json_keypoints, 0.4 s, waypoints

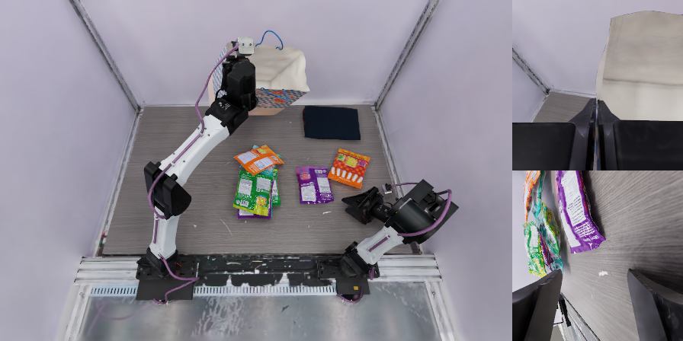R 219 -341 39, 68 60 -42, -21 -39 -90, 65. L 516 90 414, 94 34 -1, 32 -91 -27, 2. Camera -165 -12 972, 50 1 -87, 0 -100 -2
{"right": {"points": [137.0, -412.9, 89.9, 227.8, -324.6, 77.4, 210.1, -357.8, 1.4]}, "left": {"points": [403.4, 49.0, 415.3, 519.9, 79.6, 410.7, 512.6, 99.9, 416.8]}}

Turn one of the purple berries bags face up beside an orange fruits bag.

{"right": {"points": [134.7, -403.2, 89.1, 225.5, -313.9, 87.3, 207.9, -338.3, 7.6]}, "left": {"points": [449.6, 89.0, 369.1, 565.8, 106.8, 342.6, 561.6, 126.2, 345.1]}}
